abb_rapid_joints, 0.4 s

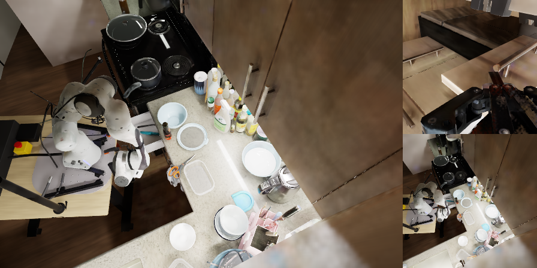R joints 14 33 -36 -153 75 115 -114, 250 -3 -65, -4 72 -69, -32 65 69, 0. Camera 629 -678 1432, 3 47 -88, 100 -7 0
MoveAbsJ [13.7,32.9,-36.2,-153.0,74.7,115.3,-114.2], vmax, fine, tool0;
g_MoveTo 0.3;

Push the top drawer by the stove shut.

MoveAbsJ [4.5,46.1,-26.8,-142.3,87.0,103.4,-115.5], vmax, fine, tool0;
g_MoveTo 0.4;
